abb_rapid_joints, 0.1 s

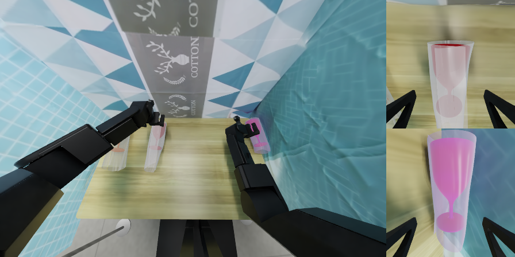R joints -10 -1 3 -70 55 -9 77, 514 -317 87, 17 -80 -57, 2 -58 82, 95. L joints 34 -35 -54 84 53 38 -76, 552 252 131, 8 0 -100, 1 -100 0, 98. Torso joints 0. Base. Camera 220 25 667, 50 0 -87, 0 -100 0
T_ROB_R: MoveAbsJ [-9.6,-0.9,3.4,-69.9,54.7,-9.4,77.0], vmax, fine, tool0;
T_ROB_R: g_MoveTo 95.5;
T_ROB_L: MoveAbsJ [33.6,-35.1,-54.2,84.4,53.5,38.0,-75.5], vmax, fine, tool0;
T_ROB_L: g_MoveTo 97.9;
Set_torso [0.0];
Set_base [0.0,0.0,0.0];

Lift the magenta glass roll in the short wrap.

T_ROB_R: MoveAbsJ [-9.6,-0.9,2.9,-69.9,55.1,-9.2,76.7], vmax, fine, tool0;
T_ROB_R: g_MoveTo 94.7;
T_ROB_L: MoveAbsJ [33.6,-35.1,-54.2,84.5,53.5,38.0,-75.5], vmax, fine, tool0;
T_ROB_L: g_MoveTo 99.5;
